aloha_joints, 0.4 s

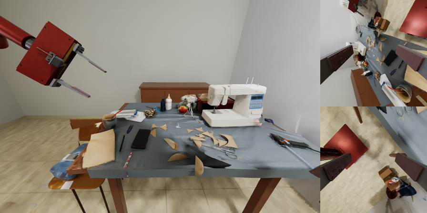R joints 88 42 -58 -105 143 84 -14, 281 -410 135, 20 21 -96, 74 -68 0, 94. L joints -62 56 50 -58 -5 -92 -41, 462 228 360, 6 -80 -60, -33 55 -77, 94. Torso joints 480. Base. Camera 99 0 426, 92 1 -39, 2 -100 0
[-1.081, 0.986, 0.878, -1.009, -0.089, -1.598, -0.715, 1.00, 1.542, 0.730, -1.012, -1.833, 2.493, 1.470, -0.250, 1.00, 0.480, 0.000, 0.000, 0.000]

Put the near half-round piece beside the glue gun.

[-1.081, 0.986, 0.878, -1.009, -0.089, -1.598, -0.715, 1.00, 1.542, 0.730, -1.012, -1.833, 2.493, 1.470, -0.250, 1.00, 0.480, 0.017, 0.009, 0.000]
